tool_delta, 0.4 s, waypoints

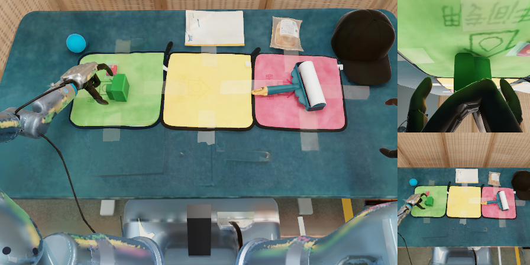R 420 622 301, -45 75 49, 3 -53 84, 96, tips -18 78 133, -24 158 136, -35 86 99, -47 84 79, -64 80 73. L -283 802 525, 77 64 -3, 4 0 100, 95, tips 36 76 129, 48 157 129, 46 83 83, 57 81 65, 70 83 52. Camera 853, 0 91 42, 100 0 0

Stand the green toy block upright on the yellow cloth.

L501500501500500500497
